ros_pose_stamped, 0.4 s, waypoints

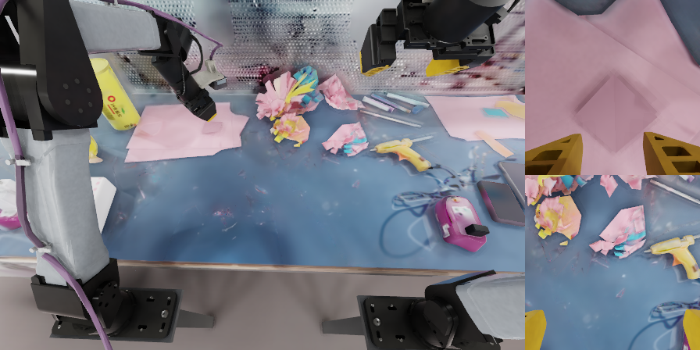R 323 -202 284, 47 1 -88, 1 -100 0, 87. L 486 188 66, 22 -24 -94, -73 -68 1, 36. Camera -17 4 461, 59 3 -81, 3 -100 -2
right_pose: {position: {x: 0.3226, y: -0.2019, z: 0.2841}, orientation: {x: -0.970, y: -0.005, z: -0.241, w: 0.002}}
right_gripper: {position: 0.0871}
left_pose: {position: {x: 0.4861, y: 0.1881, z: 0.0663}, orientation: {x: 0.904, y: -0.394, z: 0.151, w: 0.069}}
left_gripper: {position: 0.0360}

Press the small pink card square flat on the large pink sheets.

right_pose: {position: {x: 0.3228, y: -0.2026, z: 0.2836}, orientation: {x: -0.970, y: -0.005, z: -0.244, w: -0.001}}
right_gripper: {position: 0.0881}
left_pose: {position: {x: 0.4869, y: 0.1831, z: 0.0375}, orientation: {x: 0.906, y: -0.390, z: 0.150, w: 0.068}}
left_gripper: {position: 0.0453}
